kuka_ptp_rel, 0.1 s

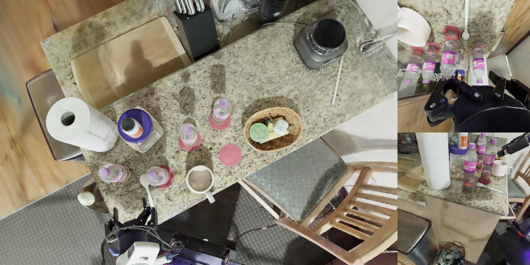R joints -7 -70 47 -165 82 142 -53, 359 259 210, 66 42 -62, -55 83 -2, 86. Camera 487 80 1079, 16 5 -99, 28 -96 0

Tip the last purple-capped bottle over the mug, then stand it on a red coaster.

PTP_REL {A1 -0.60, A2 0.44, A3 1.61, A4 0.72, A5 1.01, A6 0.57, A7 0.38}
GRIP(86.8)
